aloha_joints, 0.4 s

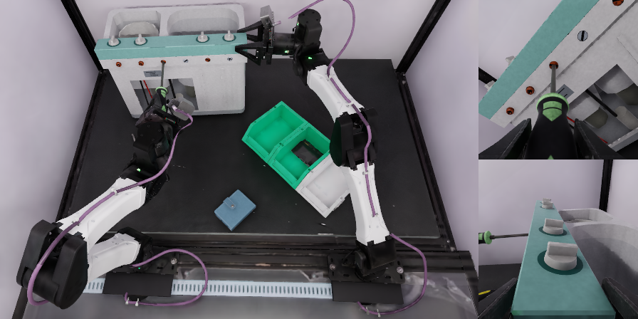R joints 20 146 137 14 -68 6, 539 52 312, 4 100 3, 100 -4 -1, 57. L joints -22 60 28 30 -30 48, 353 251 274, 99 14 -5, 6 -66 -75, 31. Camera -176 22 955, 47 3 -88, 4 -100 -1
[-0.377, 1.053, 0.490, 0.518, -0.529, 0.833, 0.35, 0.346, 2.556, 2.395, 0.249, -1.193, 0.097, 0.66]

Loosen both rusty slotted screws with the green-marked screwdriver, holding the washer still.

[-0.316, 1.026, 0.474, 0.509, -0.395, -0.115, 0.22, 0.342, 2.556, 2.395, 0.248, -1.188, 0.103, 0.59]
